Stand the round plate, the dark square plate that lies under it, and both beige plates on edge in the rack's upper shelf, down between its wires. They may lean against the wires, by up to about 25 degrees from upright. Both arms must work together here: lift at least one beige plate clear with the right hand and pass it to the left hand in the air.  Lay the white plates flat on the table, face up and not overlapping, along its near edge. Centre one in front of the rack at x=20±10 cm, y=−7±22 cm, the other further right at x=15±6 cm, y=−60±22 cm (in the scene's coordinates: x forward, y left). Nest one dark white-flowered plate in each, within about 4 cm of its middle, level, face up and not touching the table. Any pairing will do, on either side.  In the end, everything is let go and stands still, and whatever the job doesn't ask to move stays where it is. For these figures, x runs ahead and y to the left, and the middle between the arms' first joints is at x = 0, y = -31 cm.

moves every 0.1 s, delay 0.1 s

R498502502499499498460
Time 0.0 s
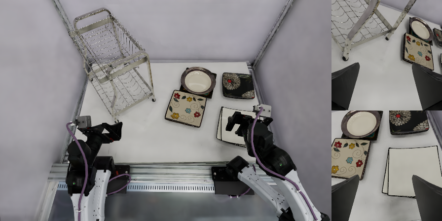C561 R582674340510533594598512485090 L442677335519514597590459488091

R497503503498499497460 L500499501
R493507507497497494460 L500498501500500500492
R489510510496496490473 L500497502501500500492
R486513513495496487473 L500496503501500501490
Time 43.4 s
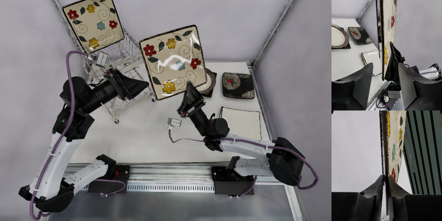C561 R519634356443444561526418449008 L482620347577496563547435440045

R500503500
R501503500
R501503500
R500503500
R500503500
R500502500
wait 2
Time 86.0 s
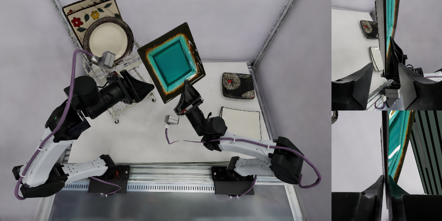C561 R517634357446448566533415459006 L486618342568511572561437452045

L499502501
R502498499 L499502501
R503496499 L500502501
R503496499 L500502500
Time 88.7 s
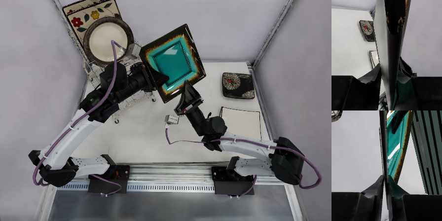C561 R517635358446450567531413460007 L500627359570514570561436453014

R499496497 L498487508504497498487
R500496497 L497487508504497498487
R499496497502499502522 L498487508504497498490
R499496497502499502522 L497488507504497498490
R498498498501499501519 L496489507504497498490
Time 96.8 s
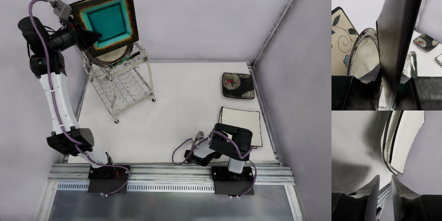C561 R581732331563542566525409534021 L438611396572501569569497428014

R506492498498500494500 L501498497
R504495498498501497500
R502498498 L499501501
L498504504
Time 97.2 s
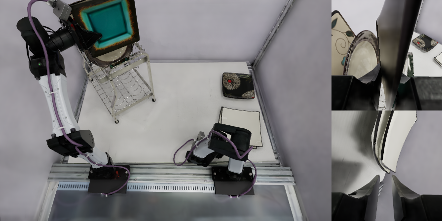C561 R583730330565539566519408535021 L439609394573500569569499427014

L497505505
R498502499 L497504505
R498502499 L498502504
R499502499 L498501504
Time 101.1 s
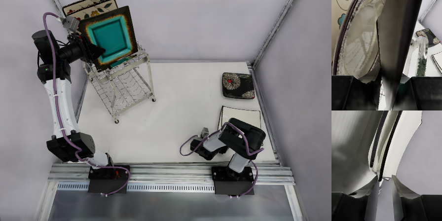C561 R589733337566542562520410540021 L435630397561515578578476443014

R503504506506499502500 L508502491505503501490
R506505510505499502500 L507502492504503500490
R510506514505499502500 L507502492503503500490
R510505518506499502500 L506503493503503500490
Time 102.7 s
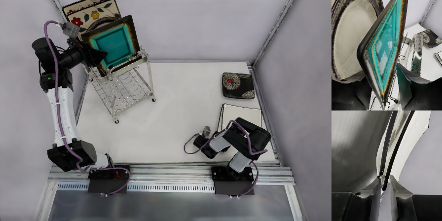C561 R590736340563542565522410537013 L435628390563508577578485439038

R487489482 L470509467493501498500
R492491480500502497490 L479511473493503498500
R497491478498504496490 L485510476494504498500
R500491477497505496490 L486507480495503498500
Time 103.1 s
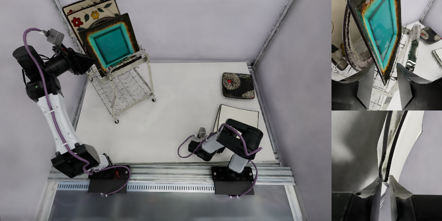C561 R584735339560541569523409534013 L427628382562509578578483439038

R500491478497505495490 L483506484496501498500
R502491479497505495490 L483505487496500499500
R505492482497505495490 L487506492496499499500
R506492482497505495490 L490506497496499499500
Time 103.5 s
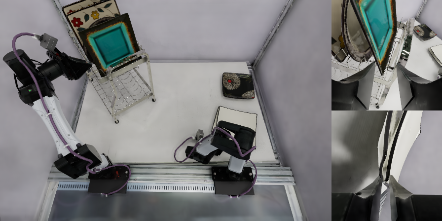C561 R581734335560541569524409533013 L424627375565509576576483437038

R505492483496505494490 L492509502496498498500
R504491482496505494490 L491510504495498498500
R503491482496505494490 L490509505496497498500
R504491482497505494490 L490509505496497498500
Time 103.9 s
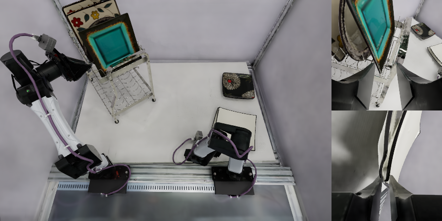C561 R579733333560541569524409534013 L424627374566509575575483436038

R505491483497505494490 L491508505496497498500
R507491485497506494490 L492508505496498498500
R509491487497506494490 L494506505497498498500
R510491489497506494490 L496503503
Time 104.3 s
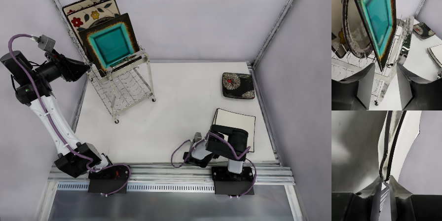C561 R578733331560541569524409533013 L422629375565511575576479438038

R510492489497505494490
R510492489497505494490
R510492489497505494490
R511492490497505494490
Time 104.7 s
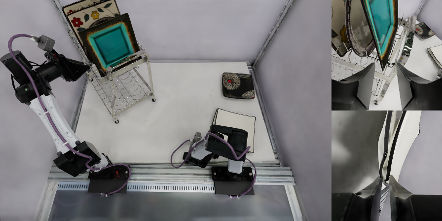C561 R577733331560541569524409533013 L422630375564511576576479438038

R511492491497505494490
R511492492497504494490
R511492494497503493490
R510492496497501493490
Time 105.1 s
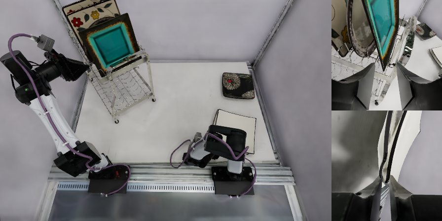C561 R578733330562541566526409533013 L422629376564511576577480439038

R508493498497500494490
R506493500498499495490
R504494501499498496490
R503495501499498496490
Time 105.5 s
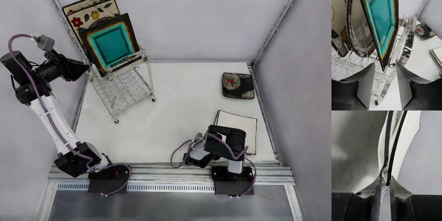C561 R579733328565541564524409534013 L422629375564511576577480439038

R503495502500498497490
R503495502500498497490
R502496502500498497490
R501497502
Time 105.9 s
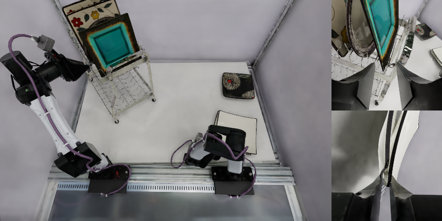C561 R580732328565541564523409535013 L422629375564511576577480439038

R500498502
R500498502
R500498502
R500499502
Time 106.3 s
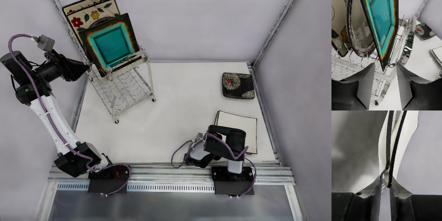C561 R580732328565540564522409535013 L422629375564511576577480439038

R499499502
R498499503
R498499503
R498499502
R498499502
R500500503
R502500504
R507502507
R511503510
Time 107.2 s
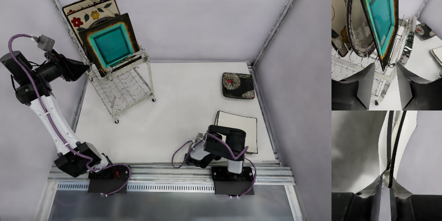C561 R581731328566539564519409536012 L422629375564511576577480439038

R514506512501500503490
R513508513501500505490
R510511513501500506490
R507514513501499506490
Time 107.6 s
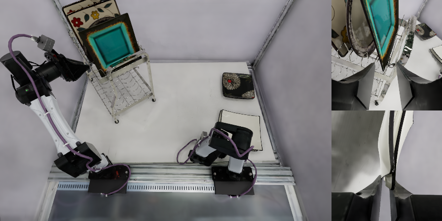C561 R588730331567537564516408536012 L422629375564511576577480439038

R504517513502499506490
R503519512502499507490
R500519512501499507490
R499519511501499508490
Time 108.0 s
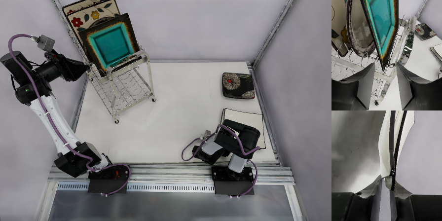C561 R593732333567535565515408535012 L422629375564511576577480439038

R495518509500499508514
R492516508500499508513
R490514507501500509512
R488514507502500510500
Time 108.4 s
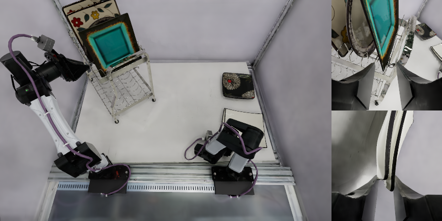C561 R594733334567536565512408538024 L422629375564511576577480439038

R488514506503501511500
R488514506504501511500
R486511504504501511500
R485509501504501510500
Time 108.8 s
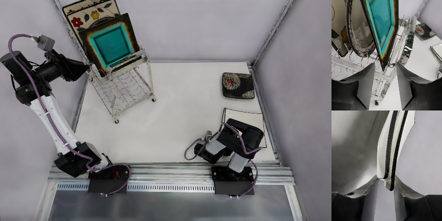C561 R594734334567537565514409538025 L422629375564511576577480439038

R480503494504501509500
R476498488503501508500
R473491483502502506500
R476486478501504504500
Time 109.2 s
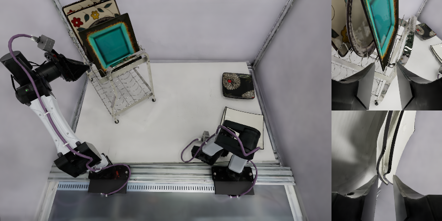C561 R587732334562537569514408537025 L422629375564511576577480439038

R476488481502511507500
R477489485503515508500
R477494496505523510500
R477498504507526511500
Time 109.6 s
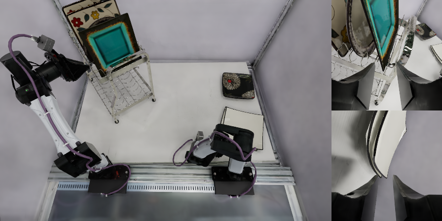C561 R579725332564536567517407534025 L422629375564511576577480439038

R478503510508529511500
R480505511508527511500
R483507507507522510500
R489511505506519509500
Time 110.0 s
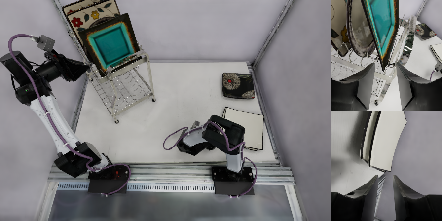C561 R573723338576535554528406522025 L422629375564511576577480439038

R492514503505517509500
R494516503504516509500
R496517501504513509500
R497518499503510508500
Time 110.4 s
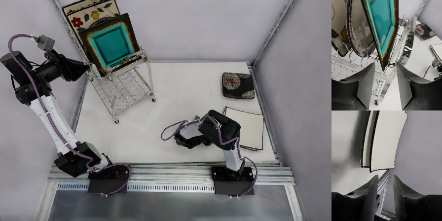C561 R572724341581535547531406516025 L422629375564511576577480439038

R499520498503508508500
R499521498503507508500
R499523499503506508500
R498522499503505508500
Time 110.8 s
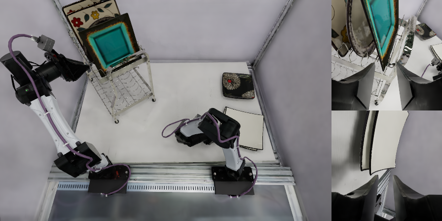C561 R574725341582535545532406515025 L422629375564511576577480439038

R497521498503504508500
R495519498503504507500
R495517499503504507500
R494517499503504507500
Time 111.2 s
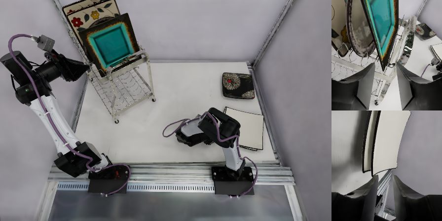C561 R574726341582535544532407515025 L422629375564511576577480439038

R494516499503504507500
R495515498503504507500
R495512498503504506500
R496508498502503505500
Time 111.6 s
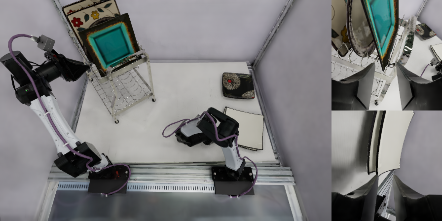C561 R573729341582538544536407513025 L422629375564511576577480439038

R498505498501502503500
R499502499
hold
hold
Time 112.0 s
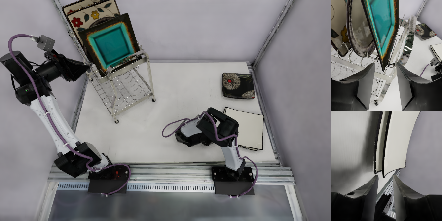C561 R573730341581540542539408512025 L422629375564511576577480439038

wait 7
R502499505500504500500
R505500510500509500500
R507500514500514500500
R508501516500515499500
R510502511499510498500
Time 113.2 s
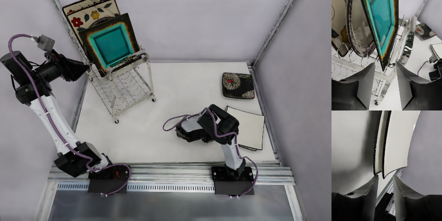C561 R574731345585541533541409506025 L422629375564511576577480439038

R511502507499505498500
R511501503
R510501504
R511501505
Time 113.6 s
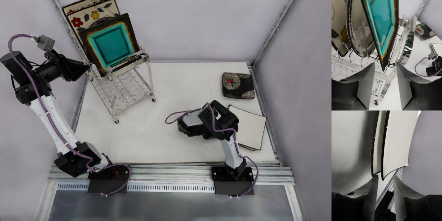C561 R576731345587541527542409504025 L422629375564511576577480439038

R512501506501498498500
R509500507502497498500
R506499508502497499500
R502500508503496499500
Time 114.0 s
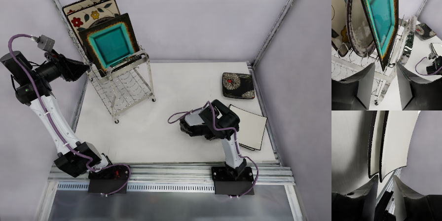C561 R579732345588541525540409506025 L422629375564511576577480439038

R501502508503496499500
R501505508504497499500
R502507509504497499500
R502507509504497499500
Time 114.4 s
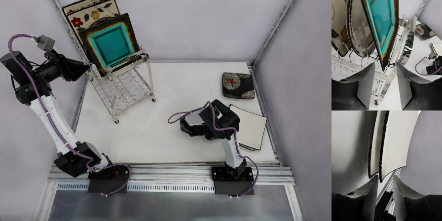C561 R579732345588541525541409507025 L422629375564511576577480439038

R502506508503497499500
R507506509503497499500
R512507510503497499500
R516508511503497499500
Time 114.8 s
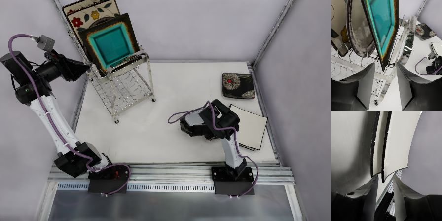C561 R580734346588541525541409505025 L422629375564511576577480439038

R518506512502496498500
R512502511502496498476
R506499510502495498476
R503496509503496499483
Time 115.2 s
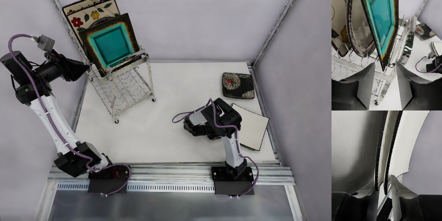C561 R584735347588539526538408509014 L422629375564511576577480439038

R500502506505499502488
R500502506505499502488
R500502506506500502488
R498501505506500502490
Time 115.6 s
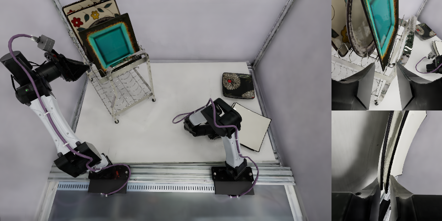C561 R585735347588539527538408510013 L422629375564511576577480439038

R496500505506500503490
R492498503506500503490
R488495502505500503490
R481494500505500502490
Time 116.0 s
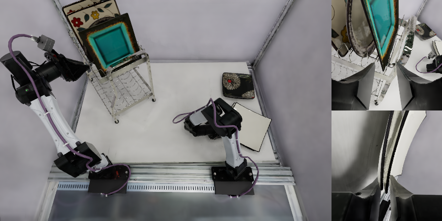C561 R585734347588539527538408509013 L422629375564511576577480439038

R475492497505500502490
R467492495504500503490
R464495492503501503490
R473497492
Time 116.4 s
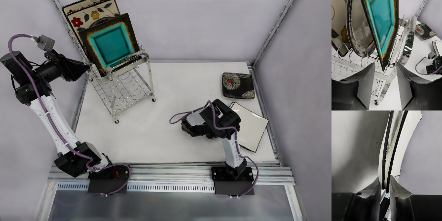C561 R578732347587539530540408506012 L422629375564511576577480439038

R477498490
R481498489
R480498489498503499490
R482498489498502499490
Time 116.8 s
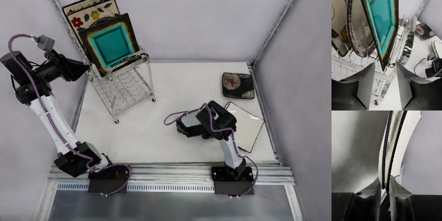C561 R573732347587540531540409504012 L422629375564511576577480439038

R484498489498502499490
R486497489498502499490
R485497489498502499490
R485497489497502499490
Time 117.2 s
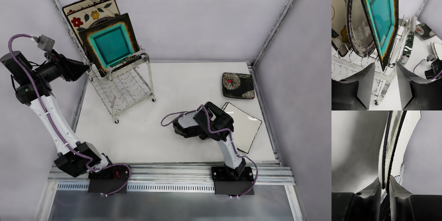C561 R571731346586540531541409503012 L422629375564511576577480439038

R485497489497502498490
R488498490497502498490
R491498491497502498490
R493498491497502498490
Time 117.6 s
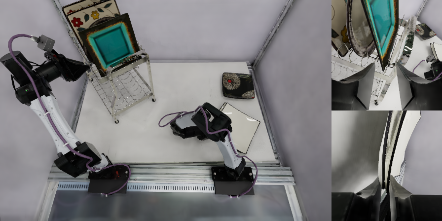C561 R568731345586540531541409503012 L422629375564511576577480439038

R494497491497502498490
R494497491497502498490
R494498492497502498490
R495498492497502498490
R498498493497501498490
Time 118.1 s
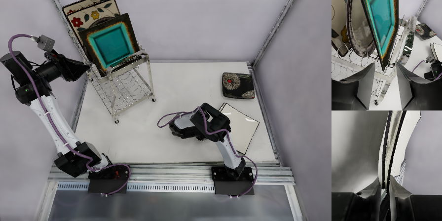C561 R566731344587540530541409503012 L422629375564511576577480439038

R501497495497501498490
R502497496497501499490
R503497497497501499490
R503497497497501499490
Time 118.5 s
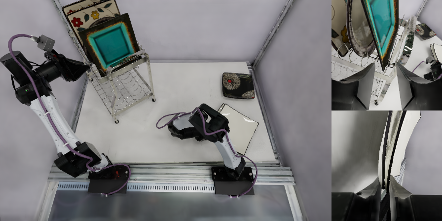C561 R566731344587540530541409503012 L422629375564511576577480439038

R503498498
R503498498
R503498499
R503498499
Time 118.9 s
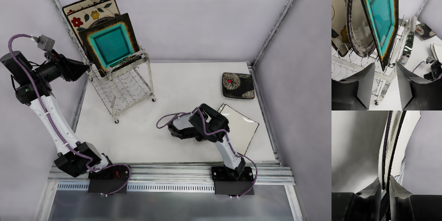C561 R566731343587540529541409503012 L422629375564511576577480439038

R502498500
R502498500
R502498500
R501498500
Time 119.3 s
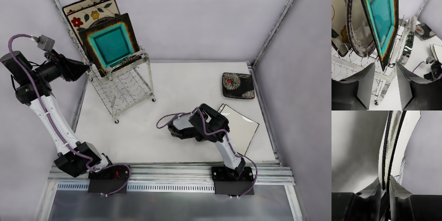C561 R566731343587540528541409505012 L422629375564511576577480439038

R501498500
R501498500
R501498500
R501498500
R501498500
R501498500
R505499500500498499490
R508499499500496499490
R518500497501490499490
R524502498502485500490
